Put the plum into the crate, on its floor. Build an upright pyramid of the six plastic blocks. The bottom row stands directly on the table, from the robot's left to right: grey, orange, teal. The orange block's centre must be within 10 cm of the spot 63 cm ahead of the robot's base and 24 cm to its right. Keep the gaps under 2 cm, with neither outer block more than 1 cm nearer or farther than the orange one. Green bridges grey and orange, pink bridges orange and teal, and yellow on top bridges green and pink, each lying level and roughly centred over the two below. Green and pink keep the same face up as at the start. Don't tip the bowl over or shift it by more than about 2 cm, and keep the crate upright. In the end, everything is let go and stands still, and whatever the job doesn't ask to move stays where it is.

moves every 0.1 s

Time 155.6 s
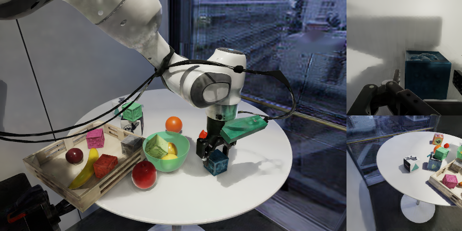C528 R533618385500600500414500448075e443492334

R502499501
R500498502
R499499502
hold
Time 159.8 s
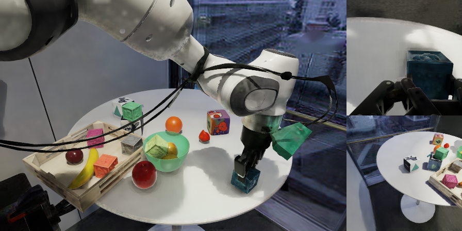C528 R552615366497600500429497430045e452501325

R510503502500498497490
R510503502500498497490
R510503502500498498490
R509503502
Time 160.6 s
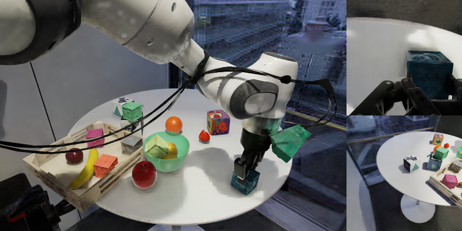C528 R552616366497600499429497429045e453502326

R510501502501498497490
R509500502
R509500502
R507500501
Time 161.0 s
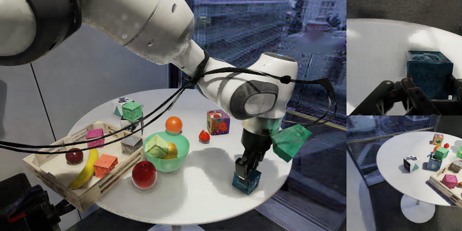C528 R553616367498600500430499429045e453502326

R505500501
R503501500
R502501500
hold
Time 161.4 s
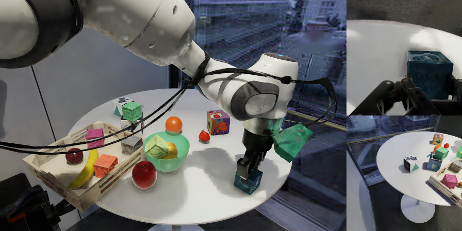C528 R554617367499600500430500428045e453502326

hold
hold
hold
hold
R499499499499501500531
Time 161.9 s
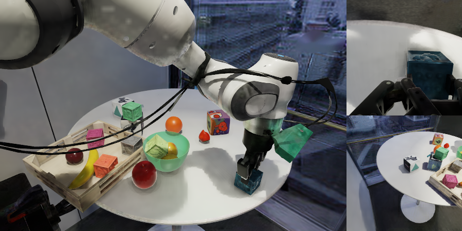C528 R554617367499600500430500428045e453503326

R499499499499501500531
R499499499499501500531
R499499500500501500523
R499490500500501501514
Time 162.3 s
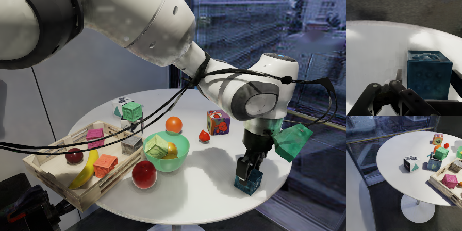C528 R554617367500600500431500428072e453502326

R499482500500501501506
R493464500
R484449500
R459442503499498502500
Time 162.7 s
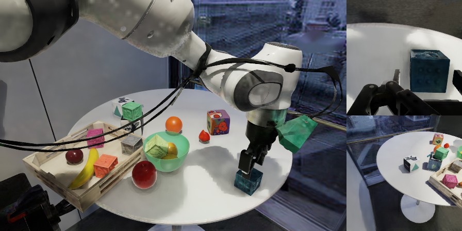C528 R556609368501600500431501428075e451499325

R435442506499495502500
R410455506499492503500
R395467504499489503500
R389480501499487501500
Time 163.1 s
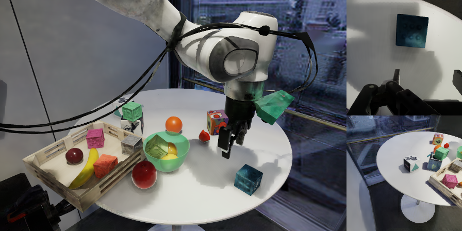C528 R538596373499600501437500423075e440483323

R387488499499486500500
R387493497499485500500
R388495496499485500500
R390495497500485499500
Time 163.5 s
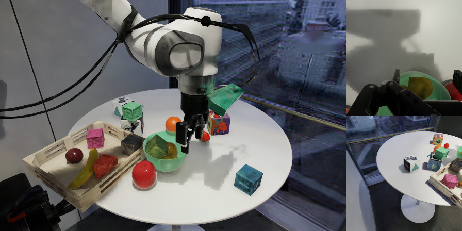C528 R509595376498600499449498414075e423470321

R392494498501485499500
R393493498501486499500
R395493498501486499500
R398494498500487498500
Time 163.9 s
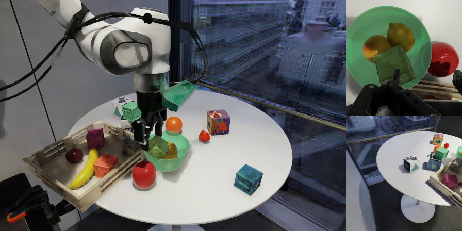C528 R480595379497600499462498407075e406462319

R400495497501487498500
R412497496501489498500
R424499494501491498500
R445503492501495498500
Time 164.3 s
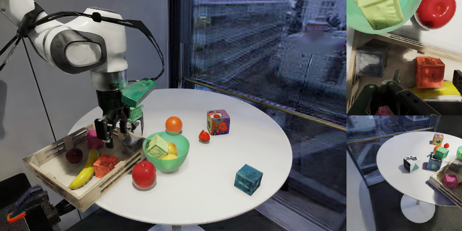C528 R455595381498600499473498404075e390458317

R461507491501497498500
R477506491
R487503492
R493500493
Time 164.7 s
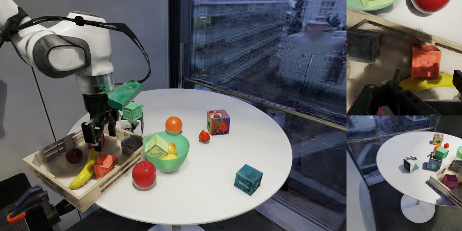C528 R449597380499600498476498403075e386457316

R495499495
R495498495
R495498495
R495498495
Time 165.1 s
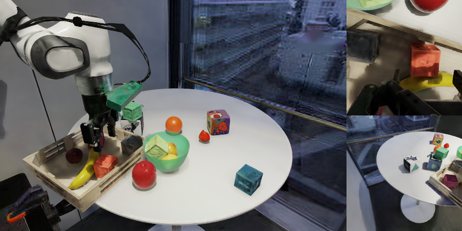C528 R448597380499600499475499403075e385457316

R496498496
R498499498
hold
hold
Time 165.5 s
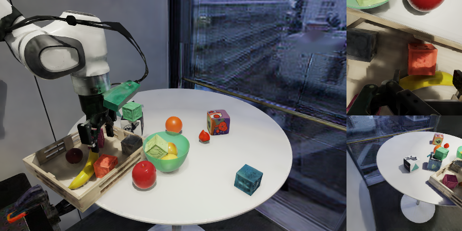C528 R447597379500600500475500403075e383457315

hold
hold
hold
hold
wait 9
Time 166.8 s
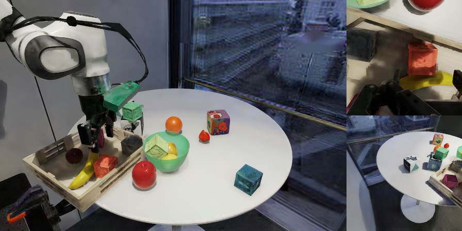C528 R447597379499600500475499403075e383457315

hold
hold
hold
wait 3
R498512498500502500500
